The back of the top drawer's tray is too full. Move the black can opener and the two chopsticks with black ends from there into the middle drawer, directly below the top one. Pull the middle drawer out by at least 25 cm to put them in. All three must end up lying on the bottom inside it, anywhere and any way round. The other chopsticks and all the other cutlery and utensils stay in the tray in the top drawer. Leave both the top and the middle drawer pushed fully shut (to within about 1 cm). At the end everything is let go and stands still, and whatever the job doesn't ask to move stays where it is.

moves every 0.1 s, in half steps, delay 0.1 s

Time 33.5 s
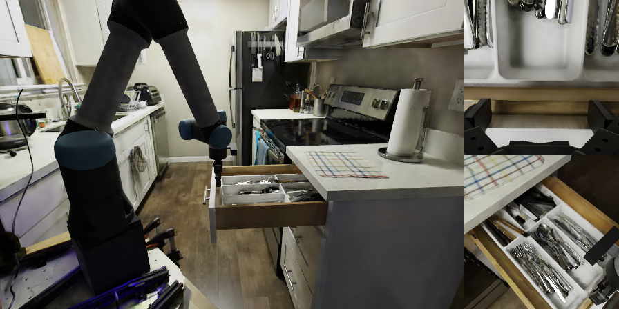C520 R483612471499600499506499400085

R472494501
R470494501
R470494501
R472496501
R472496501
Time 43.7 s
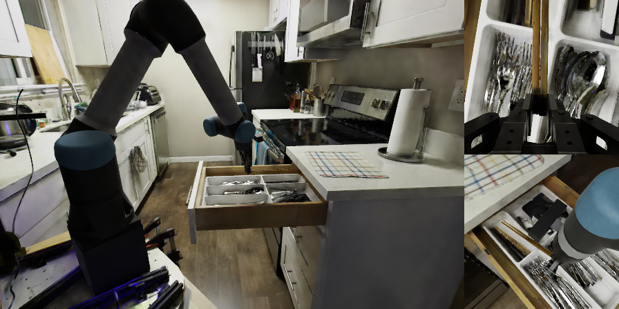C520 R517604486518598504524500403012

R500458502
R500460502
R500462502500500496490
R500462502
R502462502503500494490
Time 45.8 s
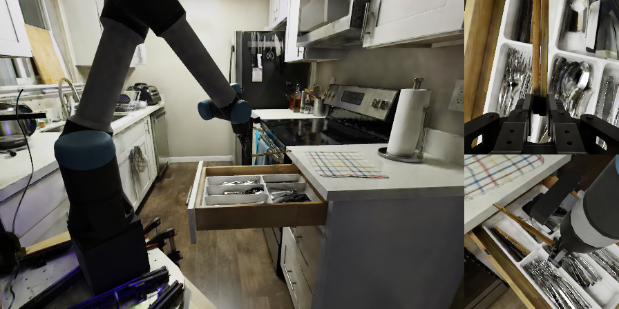C520 R517585487525597506524500403012

hold
R514498503
R551496513
R602494524
R646496530
R670496527
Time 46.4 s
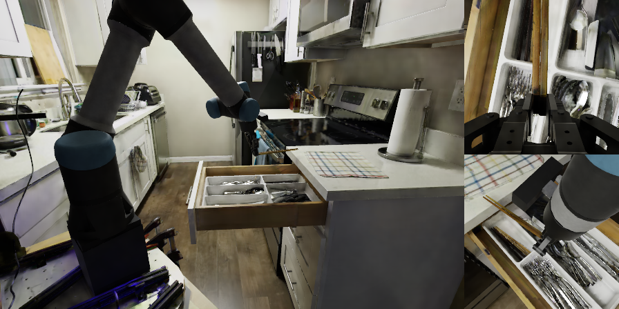C520 R533583491525597507524500403012

R675498519
R662500508
R633504501
R587508497
R538510498
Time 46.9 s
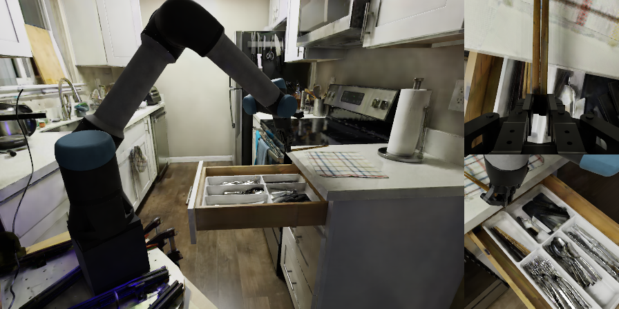C520 R564581493525597507524500403012

R508510497
R498510498
R498510498
R500510500
R500510500
R500506500
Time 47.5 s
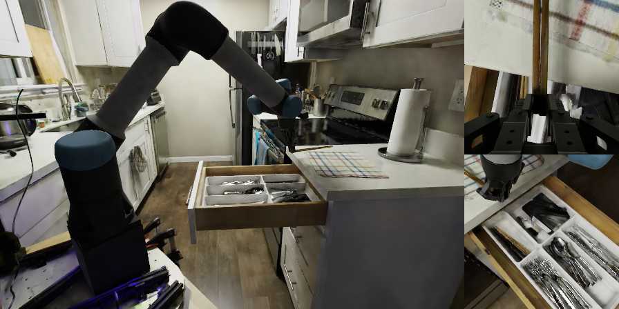C520 R567582493525597506524500403012

hold
hold
R500512500
R500522500
R500530500
R500530500
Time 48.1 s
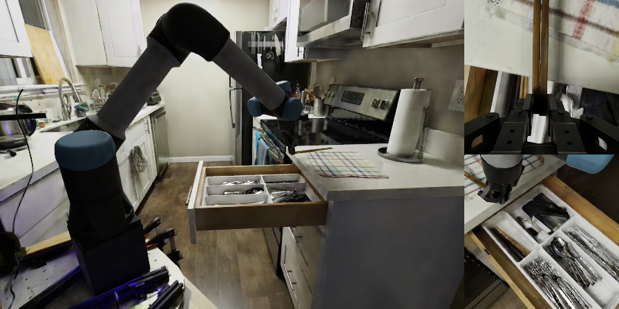C520 R567585493525597506524500403012

R500524500
R498518498
R498510498
R498506498
R500502500
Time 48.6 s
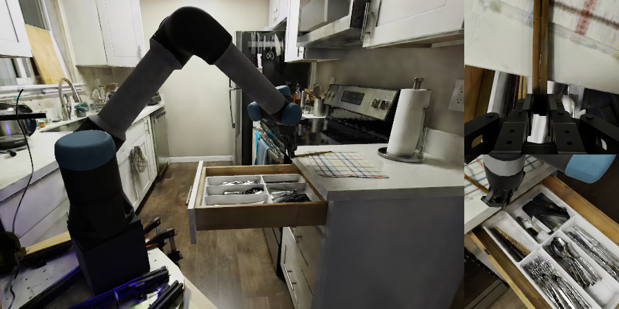C520 R567588493525597506524500403012

hold
R500500500500500498523
R500500500500500498523
R500500500500500500523
R500498502500500500514
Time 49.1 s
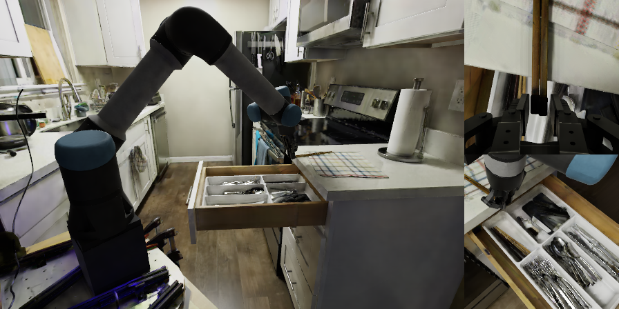C520 R567589493525597506524500403026

hold
hold
hold
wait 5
R490498497
R480496494
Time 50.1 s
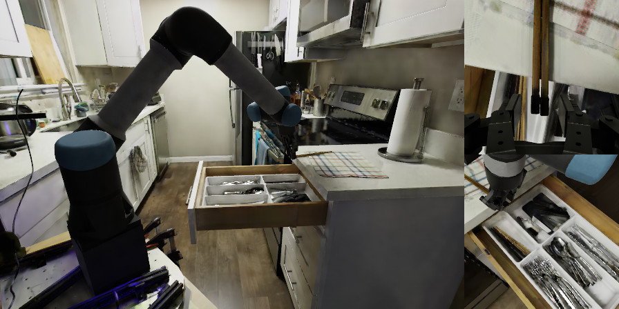C520 R567589493525597506524500403035

R473494493
R475490493
R474488495
R476486496
R484488496
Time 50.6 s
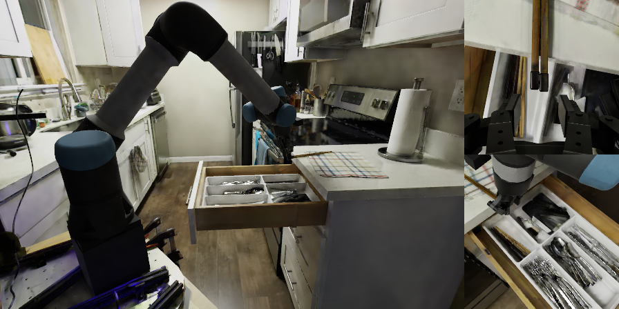C520 R561589491525597506524500403035

R488486497
R488486497
R488484497
R490482497
R490478499
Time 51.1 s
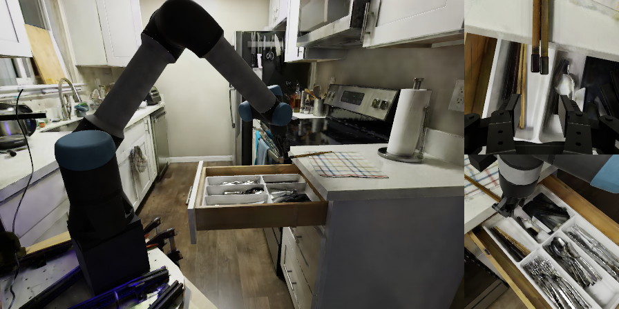C520 R558588490525597506524500403035

R488474499
R490472499
R494472497500500500522
R496472500500500500522
R496472500500500498521
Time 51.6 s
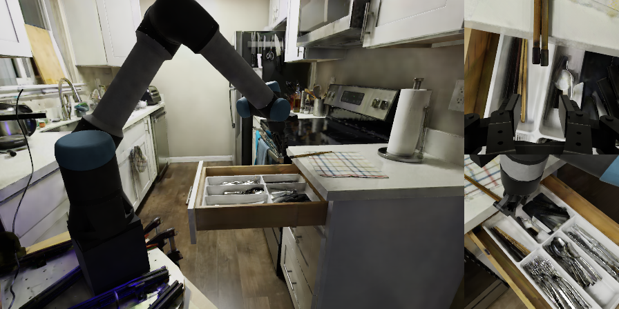C520 R556583490524597506524500403047

R498470500500500498510
R500478500
R500484500
R502490500
R502490500
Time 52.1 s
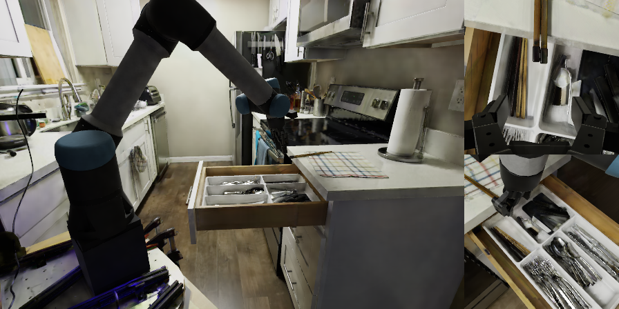C520 R555581490525597506524500403056

R502492502
R502492502
R502494500
R502494500
hold
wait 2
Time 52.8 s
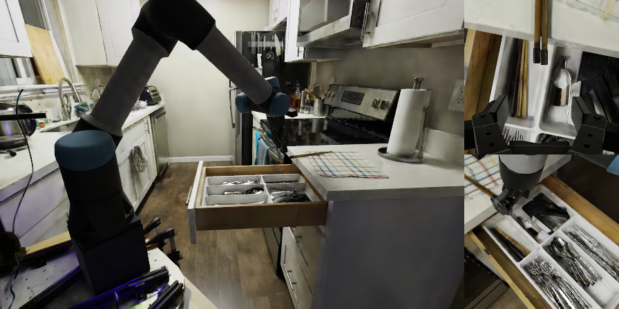C520 R555580490525597506524500403056

hold
R502506496
R512522485502494498500
R521544466507488495500
R527566446509484493500
R529582433509480491500
R526588422509478489500
R519590413509474487500
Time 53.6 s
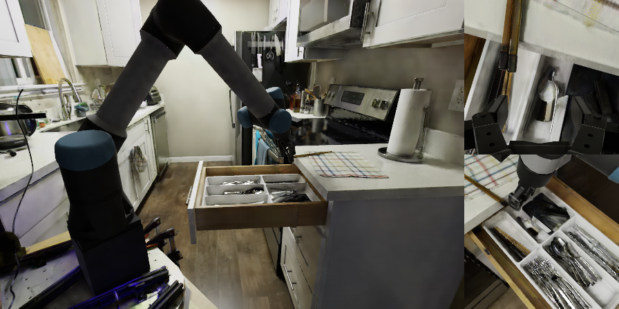C520 R562591478531594516537504407056

R511582409510474483500
R503574412506474482500
R496560419504478482500
R491548431504482484500
R487536446503486488500
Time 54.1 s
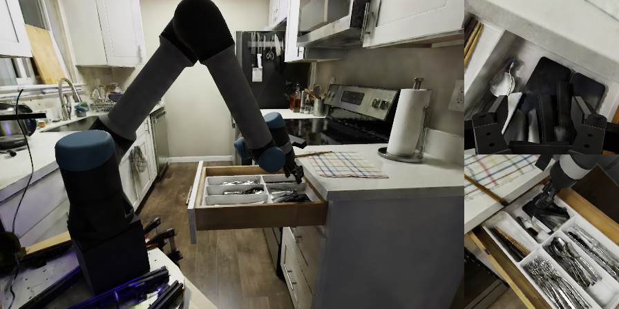C520 R564604461540588526553502415056

R487526467501490492500
R491518485
R494514495
R496512498
R494512497
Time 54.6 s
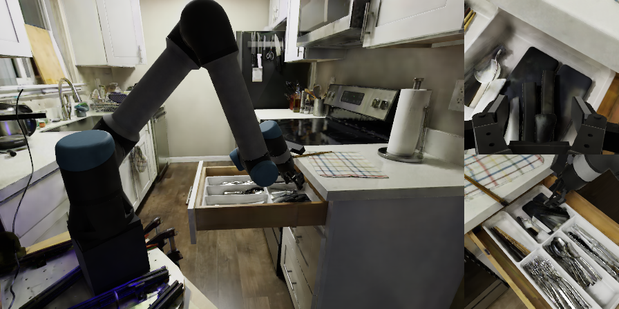C520 R563606455543585529557499418056

R494512497
R496508500
R498504500
hold
hold
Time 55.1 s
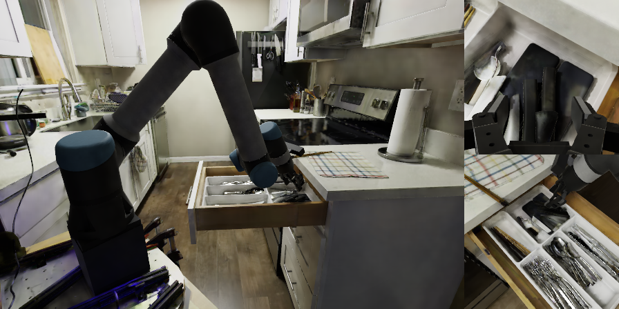C520 R562607455543586529557500418056

hold
R506510505
R509522507
R513526509
R513524509
R515524512
R513524509
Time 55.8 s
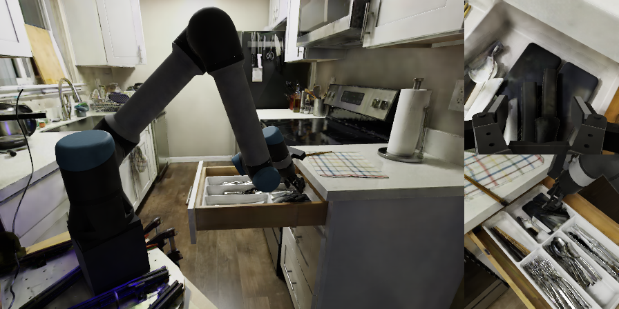C520 R564612457542586530557500418056

R513524509
R513522509
R515524512
R515524512
R513524511
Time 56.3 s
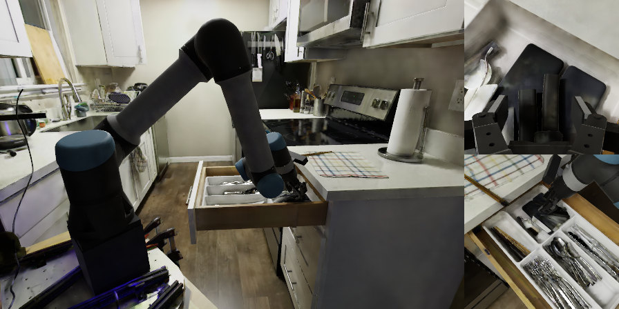C520 R567618458542586530557500418056

R509518509
R507512507
R506504505
R504502502
hold
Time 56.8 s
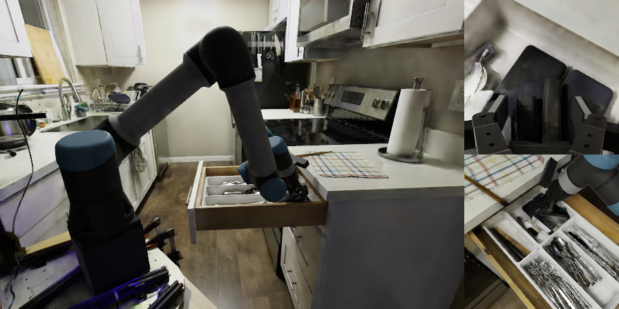C520 R569621460542586530557500418056

hold
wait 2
R502498502500498500460
R500500502500498500460
R500500500500498500460
R500498500500500500460
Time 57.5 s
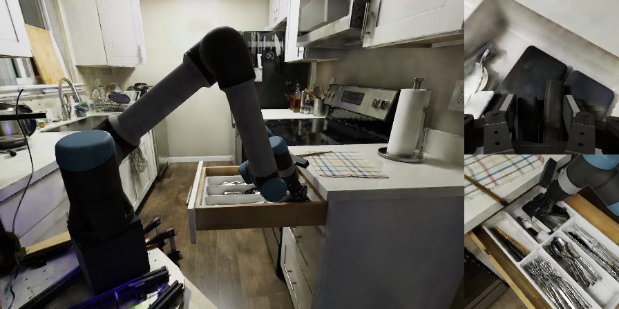C520 R569622460542586530558500419041

R500500500500500500460
R500500500500500500460
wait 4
R500492500
R500486500
R500478500
R500476500
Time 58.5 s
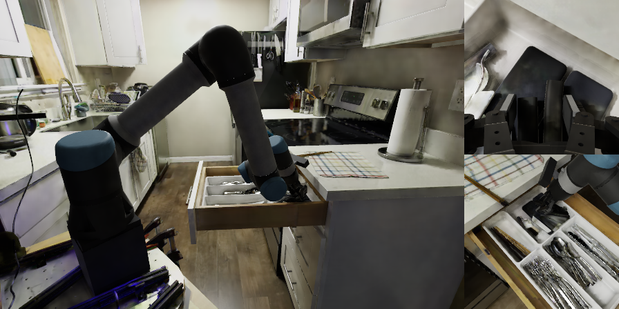C520 R569621460542586530558500419041

R500472500
R500470500
R498470500
R496470500
R492472501
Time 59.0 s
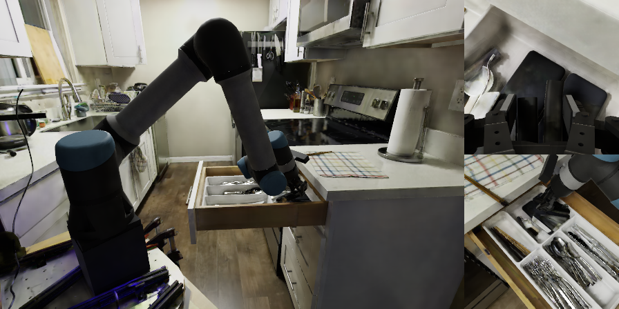C520 R568616460542586530558500419041

R490472501
R488474501
R490478499
R490480501
R490480501
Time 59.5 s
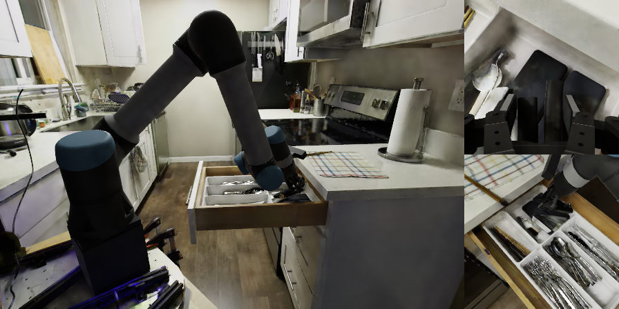C520 R565612460542586530558500419041

R488476501
R486474499
R488470499
R490470499
R492468499
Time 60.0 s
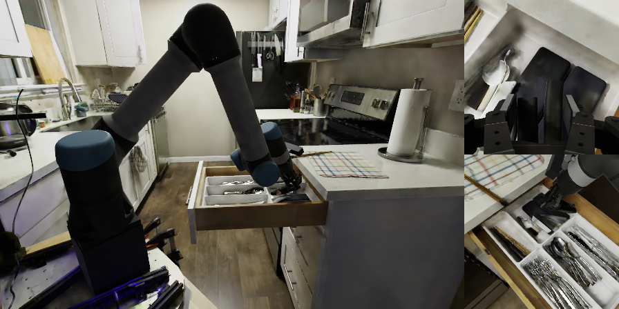C520 R562608459542586530558500419041

R492470499
R496468500
R500466502
R502462500
R500460500
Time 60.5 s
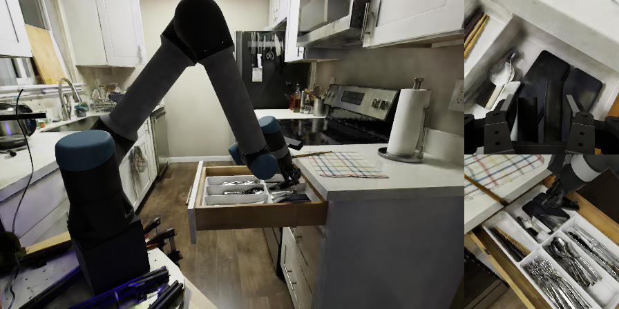C520 R561602459542586530558500419041

R500460500
R502460500
R502460500
R502460500
R502462500
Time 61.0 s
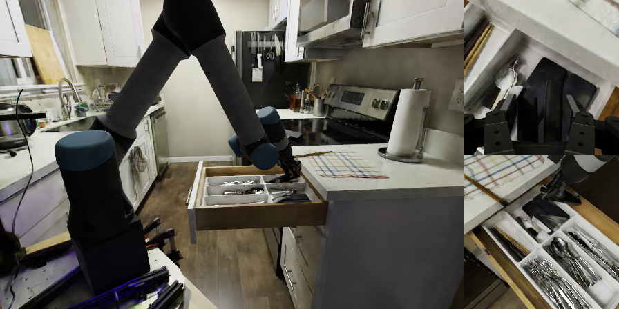C520 R560594459542586530558500419041

R502462500
R502462500
R502460500
R502460500
R502458500
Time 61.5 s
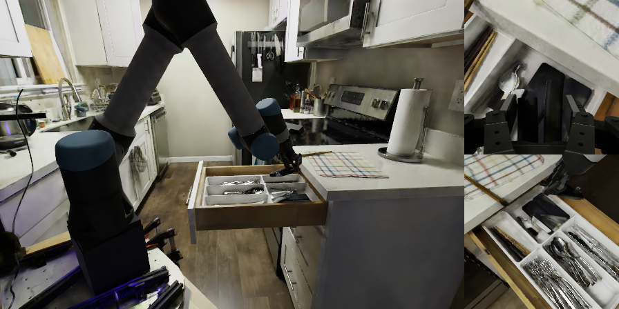C520 R560587459541586530558500419041

R504458500
R504460500
R504472500
R504482500
R504490500
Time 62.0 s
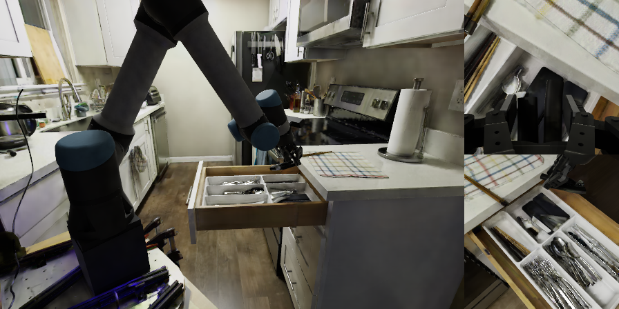C520 R560582459541586530558500419041

R504490500
R504490500
R504492500
R502494500
R502496500
hold
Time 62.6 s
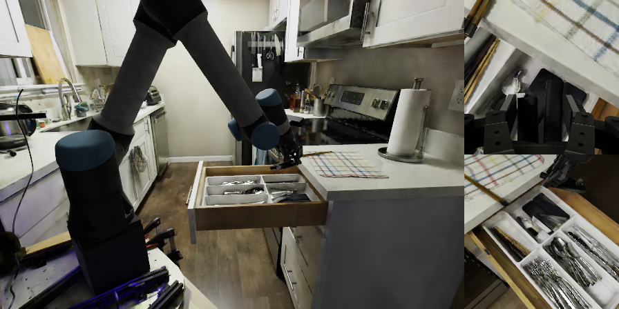C520 R561581459542586530558500419041

hold
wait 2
R514500503
R547500513
R594500527
R631502537
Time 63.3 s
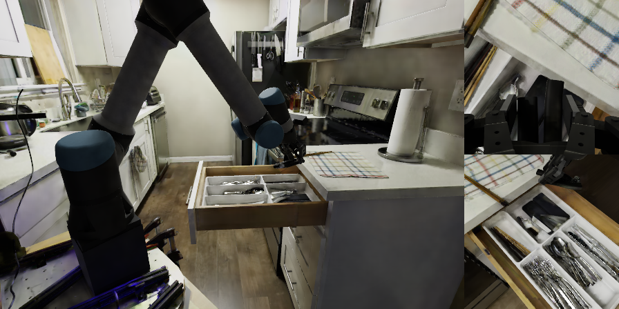C520 R569580462543585530558500419041

R649506543
R649508541
R633510537500502504490
R604512528
R566514519
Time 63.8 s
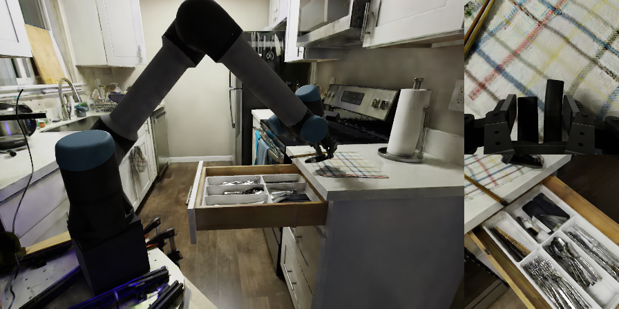C520 R600579471542586530557500418041

R529512507
R506512501
R498512498
R498512498
R498512498
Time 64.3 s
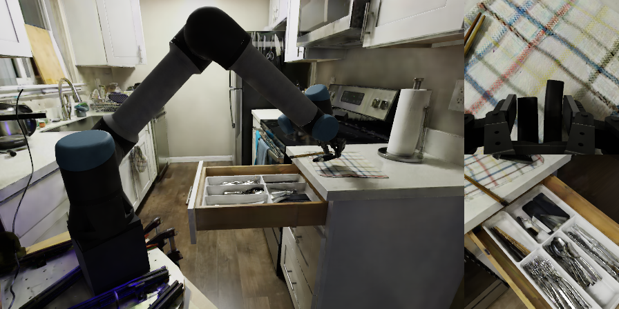C520 R604579472542586530557500418041

R498510498
R498506498
R498504500
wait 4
R500512500
R500522500
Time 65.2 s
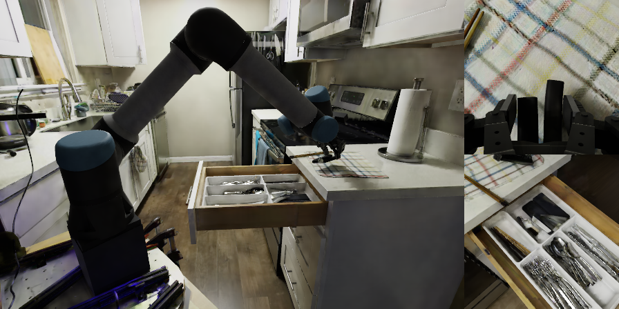C520 R604580472542586529557500418041

R500528500
R500526500
R500520500
R500516500
R500508500
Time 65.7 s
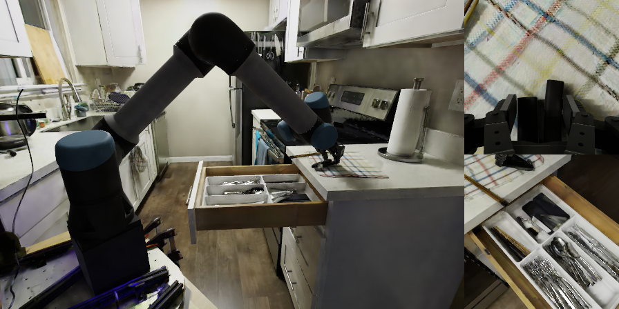C520 R604586472542586529557500418041

hold
hold
hold
R500500500500500500520
R500500500500500500520
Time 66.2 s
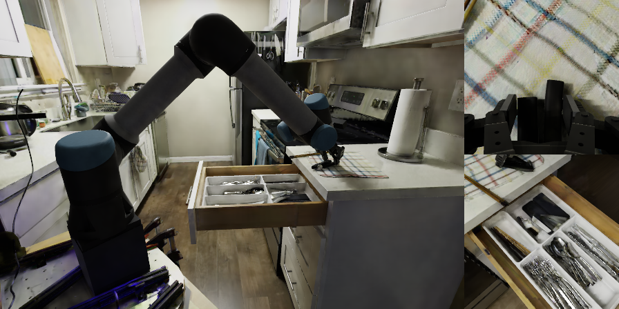C520 R604586472542586529557500418041

R500500500500500500520
R500500500500500500516
hold
hold
hold
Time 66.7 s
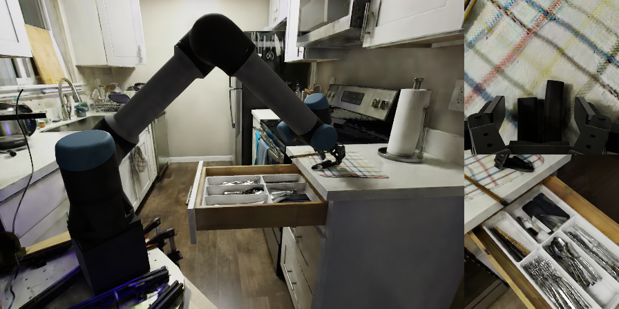C520 R604586472542586529557500418062

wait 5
R498488498
R494476495
R494470495
R494464495
R494462495
R494460495
R496460496
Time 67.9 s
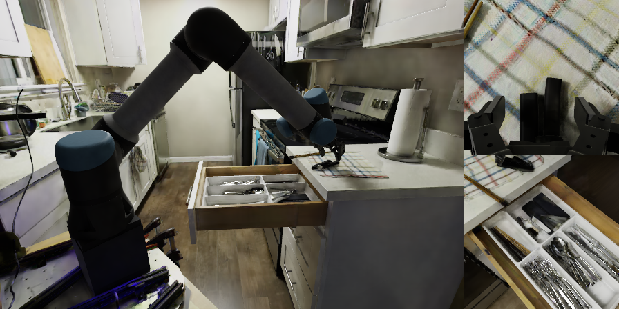C520 R602581470541586529557500418062

R496458496
R494456495
R494456495
R494458495
R494462495500500498460
